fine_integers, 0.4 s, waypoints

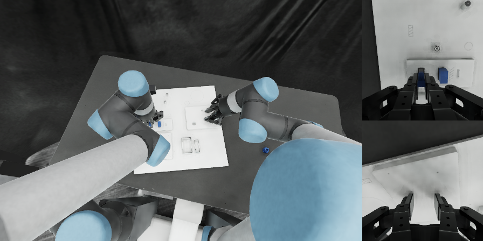R 476 -33 42, 0 50 -87, -100 0 0, 30. L 392 204 56, 0 0 -100, 26 -96 0, 9. Camera 143 26 758, 37 7 -93, 18 -98 0
47557,-3296,4201,-19289,19260,5128,3041,39214,20367,5620,-31105,-4183,11,905

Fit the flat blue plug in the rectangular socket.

47535,-3262,4243,-19341,19233,5146,3048,39207,20420,5078,-31106,-4197,76,21
